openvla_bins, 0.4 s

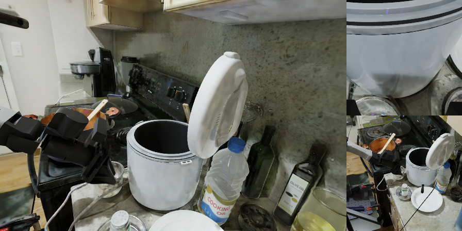R -188 189 507, 74 46 49, 34 38 -86, 34. Camera 433, 10 -92 -38

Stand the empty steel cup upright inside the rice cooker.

127 129 128 128 128 128 117
